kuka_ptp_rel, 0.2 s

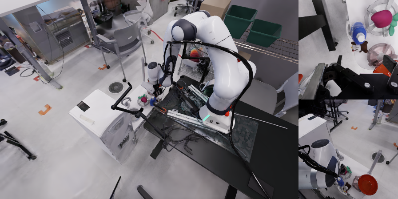R joints -10 51 0 -123 -49 170 137, 480 -52 186, -2 -13 -99, 99 -13 -1, 88. Camera 46 609 1172, 35 -46 -81, -80 -61 0

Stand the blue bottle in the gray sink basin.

PTP_REL {A1 -0.77, A2 0.65, A3 0.54, A4 0.19, A5 0.55, A6 0.69, A7 -0.04}
